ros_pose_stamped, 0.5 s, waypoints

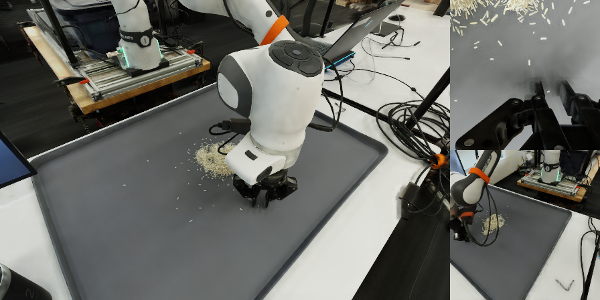R 779 -102 4, 1 1 -100, 71 71 1, 24. Camera 924 -352 454, -52 47 -72, 65 76 3
pose: {position: {x: 0.7792, y: -0.1021, z: 0.0035}, orientation: {x: 0.383, y: 0.924, z: 0.006, w: 0.002}}
gripper: {position: 0.0240}

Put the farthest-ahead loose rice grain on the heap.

pose: {position: {x: 0.7784, y: -0.1040, z: 0.0004}, orientation: {x: 0.379, y: 0.925, z: -0.003, w: -0.001}}
gripper: {position: 0.0243}
